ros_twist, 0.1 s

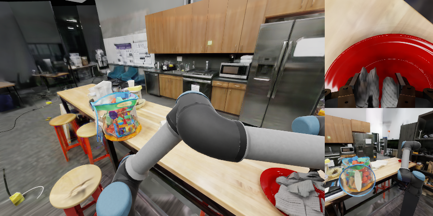R 443 -638 79, 0 0 -100, -90 -44 0, 43. Camera -133 -303 588, 77 47 -43, 50 -87 -6

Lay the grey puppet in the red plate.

twist: {linear: {x: 0.023, y: -0.015, z: -0.037}, angular: {x: 0.00, y: 0.00, z: 0.00}}
gripper: {position: 0.003}
